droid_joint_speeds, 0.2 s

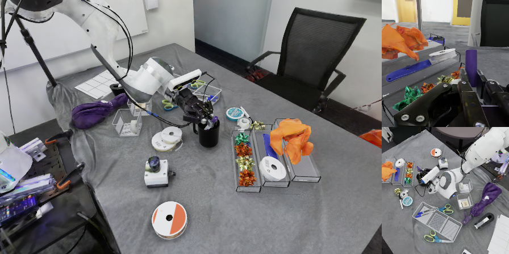R joints 19 55 -29 -99 -77 119 -34, 627 -303 138, 8 -99 -13, -100 -8 2, 15. Camera 269 -715 621, 40 62 -68, 81 -58 -5

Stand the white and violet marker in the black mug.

[0.00, 0.02, 0.00, 0.00, -0.01, 0.00, 0.01, 1.00]
